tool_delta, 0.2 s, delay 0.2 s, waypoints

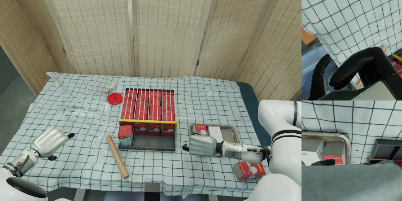R 211 714 371, 4 91 41, -100 4 1, 67, tips -14 84 130, -25 142 140, -30 84 91, -39 83 66, -55 82 58. L -341 659 329, 7 98 21, 50 -22 84, 87, tips 2 72 139, 14 150 148, 20 81 84, 34 84 73, 49 86 63. Camera 827, 1 75 66, 100 -2 0

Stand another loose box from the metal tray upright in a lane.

R498445505503505499507t500502499i500500500r500500500 L500500501500501501503t500502499
